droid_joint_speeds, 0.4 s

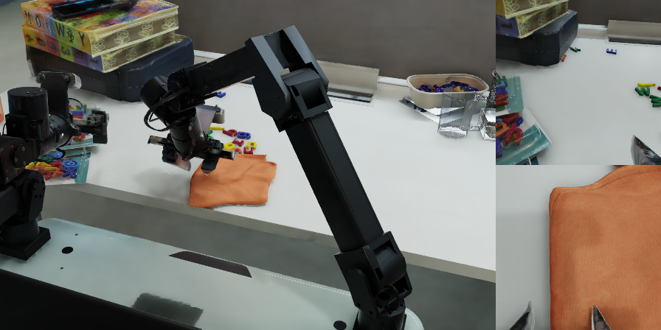R joints 62 130 101 -42 25 56, 305 107 19, 49 5 -87, 2 -100 -4, 37. L joints 4 4 2 -7 -1 -2, 241 311 130, 98 6 -19, 6 -100 3, 88. Camera -676 -330 673, 81 28 -52, 32 -95 1

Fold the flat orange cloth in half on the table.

[-0.01, 0.00, 0.02, -0.03, -0.01, 0.00, 1.00, 0.00, 0.00, 0.00, 0.00, 0.00, 0.00, 0.00]
